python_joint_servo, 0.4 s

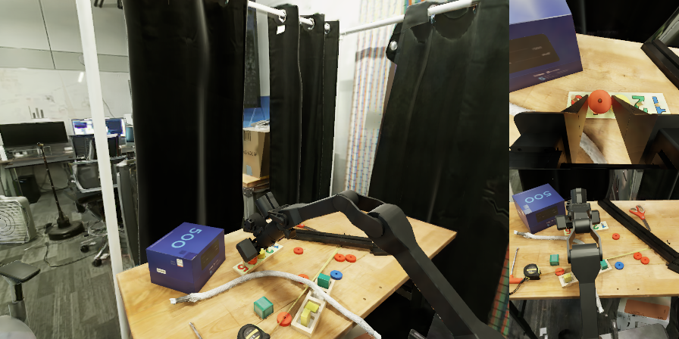R joints -4 136 106 -16 -5 -6, 619 -23 63, 69 4 -72, 7 -100 1, 33. Camera 51 474 541, 71 -65 -25, -68 -73 -3
arm.servo_j([-0.062, 2.380, 1.850, -0.273, -0.087, -0.097])
arm.gripper.move(0.033)

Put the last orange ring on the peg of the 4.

arm.servo_j([-0.061, 2.384, 1.847, -0.266, -0.085, -0.096])
arm.gripper.move(0.026)
